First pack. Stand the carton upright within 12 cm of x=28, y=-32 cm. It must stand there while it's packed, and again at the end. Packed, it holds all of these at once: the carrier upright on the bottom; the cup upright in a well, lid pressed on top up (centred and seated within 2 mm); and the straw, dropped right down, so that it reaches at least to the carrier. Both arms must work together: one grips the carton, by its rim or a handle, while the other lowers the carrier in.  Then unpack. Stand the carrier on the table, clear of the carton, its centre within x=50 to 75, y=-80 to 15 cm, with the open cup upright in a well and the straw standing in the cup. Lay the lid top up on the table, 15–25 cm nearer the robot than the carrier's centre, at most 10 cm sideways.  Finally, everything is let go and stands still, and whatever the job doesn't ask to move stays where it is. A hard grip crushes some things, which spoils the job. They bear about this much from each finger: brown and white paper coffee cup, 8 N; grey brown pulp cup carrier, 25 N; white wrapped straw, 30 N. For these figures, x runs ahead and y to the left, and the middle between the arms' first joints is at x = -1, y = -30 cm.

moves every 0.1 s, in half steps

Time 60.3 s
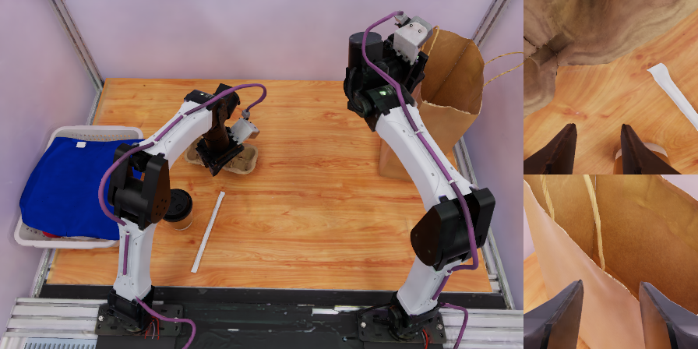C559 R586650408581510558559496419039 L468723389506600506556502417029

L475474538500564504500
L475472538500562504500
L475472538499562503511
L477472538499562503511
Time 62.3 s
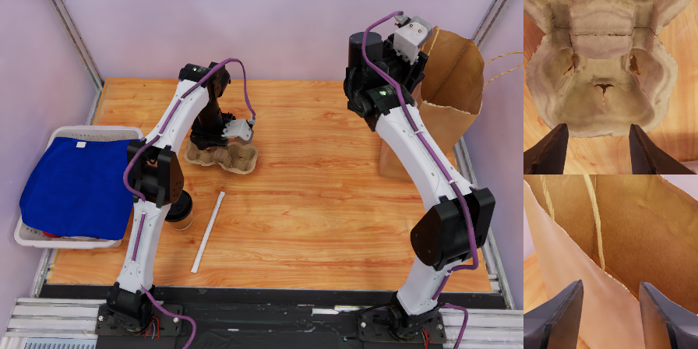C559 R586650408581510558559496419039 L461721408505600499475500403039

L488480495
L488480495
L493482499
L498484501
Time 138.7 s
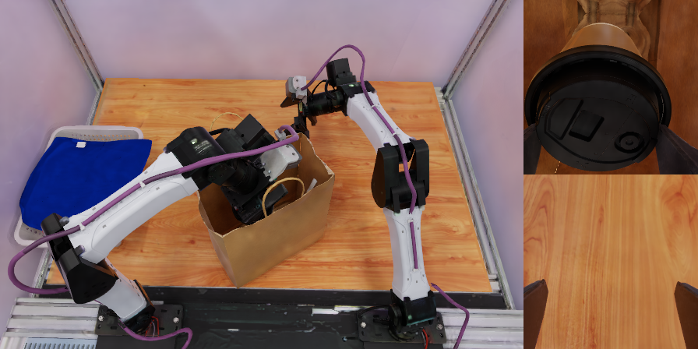C559 R513709420409541508498477597085 L495678342540589521550498414071

L475318488522506456490
L477324487522506456490
L481328485522506456490
L481330485522506456490
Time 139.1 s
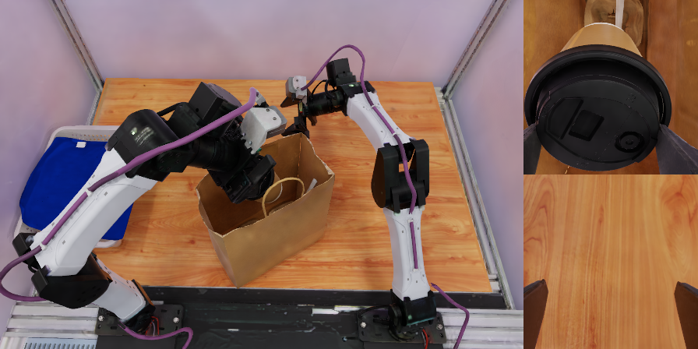C559 R513709420409541508498477597085 L495652343559574533550498413071

L481330483521506459490
L476346497518504458490
L472368511513504457490
L459394525510502456490
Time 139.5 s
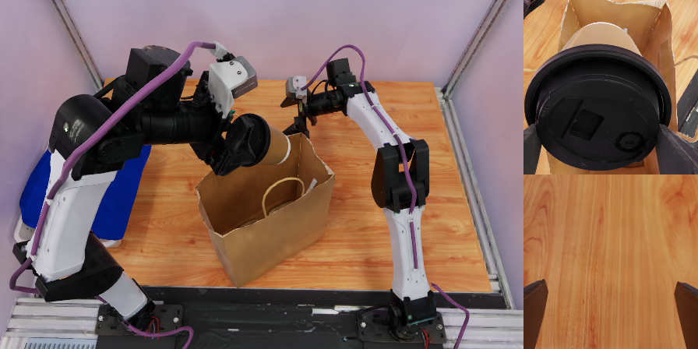C559 R513709420409541508498477597085 L493627347573553542552497414071

L456396528511504453490
L455412534512504455490
L454414537517502456490
L453426539519500460490
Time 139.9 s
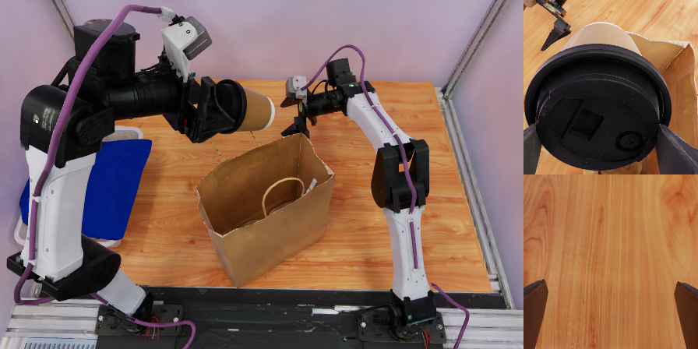C559 R513709420409541508498477597085 L484620358578540549557489419071

L469436515519504469490
L468448517520502473490
L465456524520500478490
L449470539519492481490
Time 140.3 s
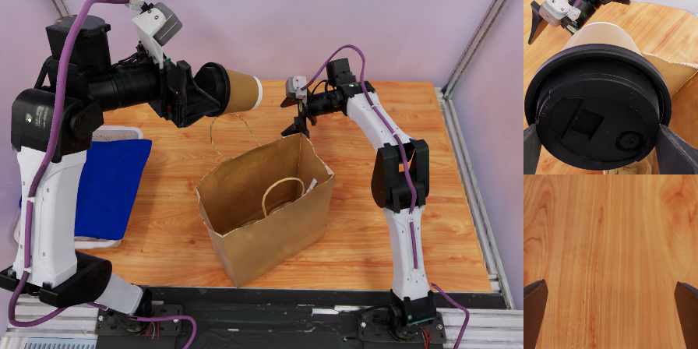C559 R513709420409541508498477597085 L478618365578531554560485421071

L458468532516492484490
L462474530518494488490
L459476529519494489490
L445488541516488491490
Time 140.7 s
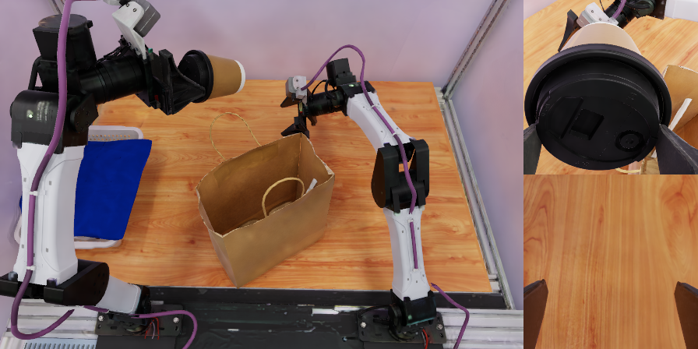C559 R513709420409541508498477597085 L470621374575527561566485426071

L455484531514490492490
L463488532515492494490
L466496534513492495490
L459510545511488494490
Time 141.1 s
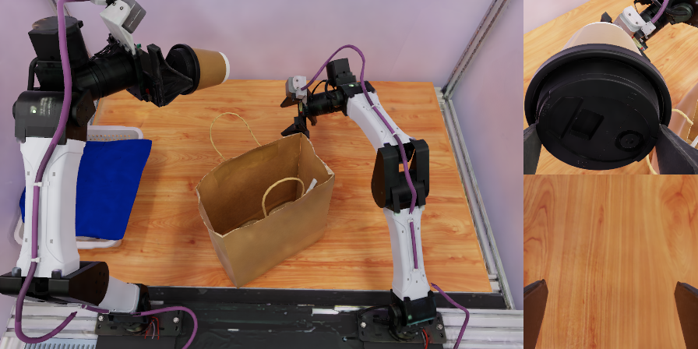C559 R513709420409541508498477597085 L463625383570525567571484431071

L465500533509490495490
L475504534507490496490
L482510537505488497490
L480532552501486497490
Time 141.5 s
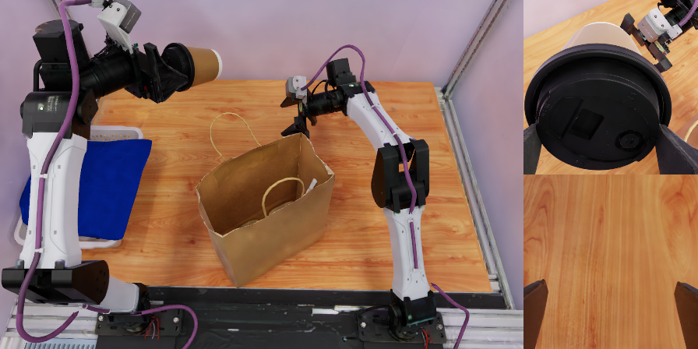C559 R513709420409541508498477597085 L460630389567525570574482435071

L479530546499486498490
L486534546497486499490
L494536547496486500490
L499548548493486499490
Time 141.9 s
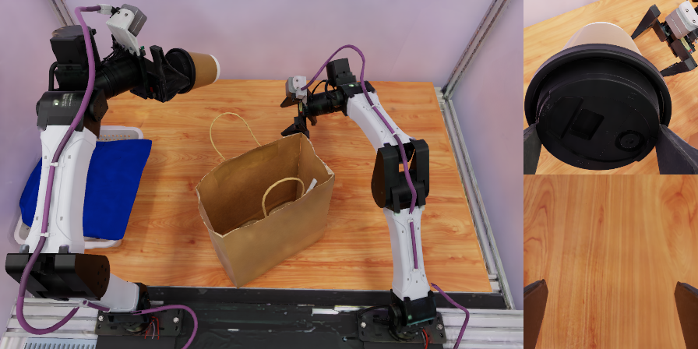C559 R513709420409541508498477597085 L458639396562529572578479441071

L500538541493488499490
L509542538490490499490
L517542536490492499490
L525550537487492498490
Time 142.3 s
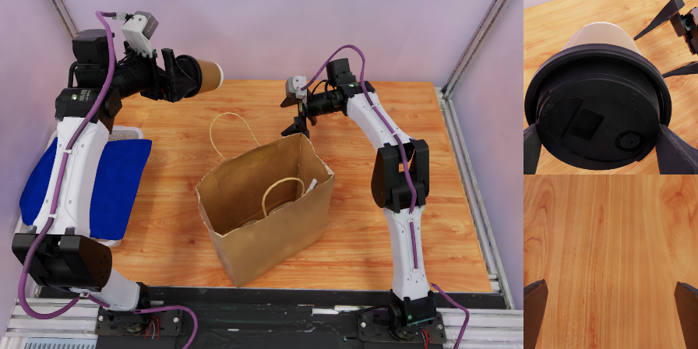C559 R513709420409541508498477597085 L460650402559536572580474447071

L519542531490494499490
L521546530487494498490
L524544528487494498490
L534550529485494497490
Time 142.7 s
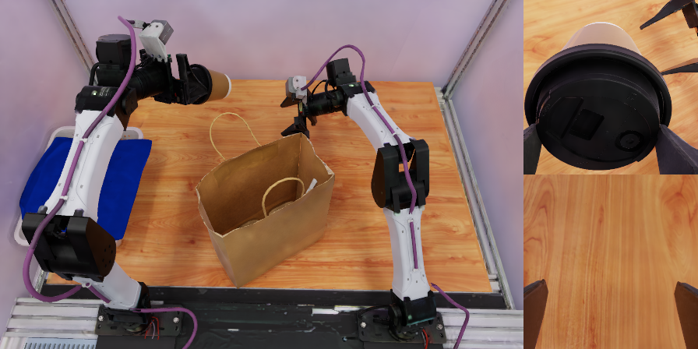C559 R513709420409541508498477597085 L464660407558543569581469451071

L530542525487496498490
L530546525486494499490
L530546525486494499490
L539552526483496498490
